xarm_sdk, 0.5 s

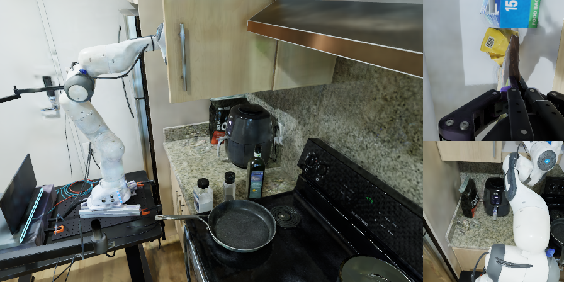R 612 -152 735, 99 -4 -15, -15 2 -99, 5. Camera 75 -1266 920, 30 83 -47, 94 -35 0
arm.set_servo_cartesian([611.6, -151.8, 735.1, -98.5, 0.6, -92.3])
arm.set_gripper_position(53)

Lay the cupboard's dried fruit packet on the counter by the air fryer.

arm.set_servo_cartesian([504.9, -146.1, 728.5, -102.6, 2.1, -94.5])
arm.set_gripper_position(2)
